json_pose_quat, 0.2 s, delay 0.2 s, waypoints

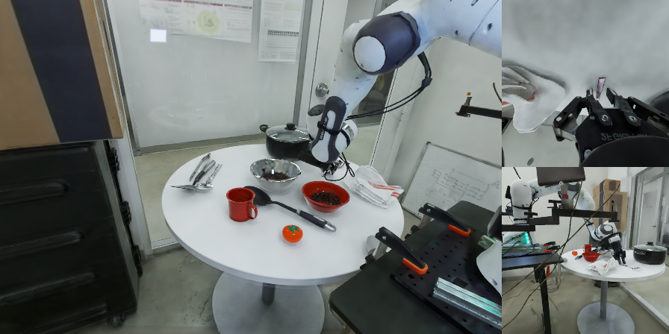R 638 -275 17, 7 -47 -88, 99 16 0, 33. Camera 33 550 506, 74 -50 -45, -55 -83 3
{"arm": {"position": [0.638, -0.275, 0.017], "rotation": [0.188, 0.628, 0.738, -0.161], "gripper": 0.033}}

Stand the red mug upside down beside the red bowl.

{"arm": {"position": [0.639, -0.274, 0.017], "rotation": [0.186, 0.622, 0.744, -0.156], "gripper": 0.034}}
